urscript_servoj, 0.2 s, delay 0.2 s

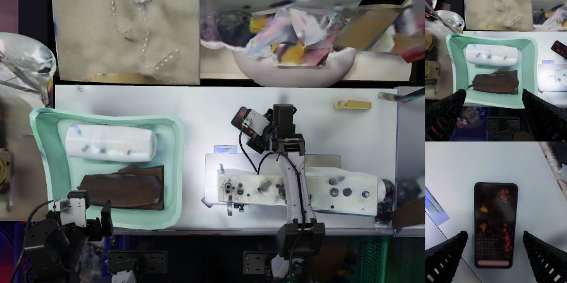R joints 2 129 101 -50 -15 -54, 474 -176 32, 18 27 -95, 84 -55 0, 93. L joints 13 76 99 -83 5 11, 275 289 316, 49 2 -87, 0 -100 -2, 94. Camera 462 -12 1098, -3 -1 -100, 1 -100 1
servoj([0.0402, 2.2487, 1.7566, -0.8799, -0.2599, -0.9360]) # right
rq_move(2) # right
servoj([0.2197, 1.3295, 1.7223, -1.4500, 0.0883, 0.1951]) # left
rq_move(0) # left

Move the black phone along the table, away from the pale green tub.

servoj([0.0452, 2.2933, 1.7369, -0.8624, -0.2493, -0.9123]) # right
rq_move(0) # right
